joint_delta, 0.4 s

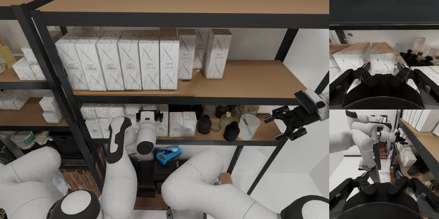R joints 41 -79 -70 -104 -21 56 -142, 180 -621 321, -1 77 -64, 100 0 -1, 85. L joints 45 -81 -103 -140 -21 184 -117, 460 -113 159, 97 1 -25, 1 -100 -1, 85. Camera -326 -200 869, 75 1 -66, 1 -100 0

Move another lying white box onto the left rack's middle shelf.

L537434525615493300460501
